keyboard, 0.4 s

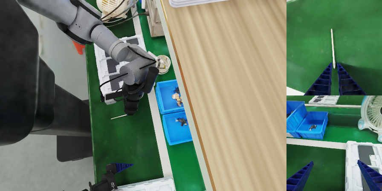R -27 569 -142, 79 56 26, 31 0 -95, 103. L -78 687 120, -28 88 -38, -17 34 92, 15. Camera 707, 0 96 29, 100 0 0

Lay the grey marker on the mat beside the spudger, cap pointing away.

L> d16 r28 w35 k1 e7 l9 z8
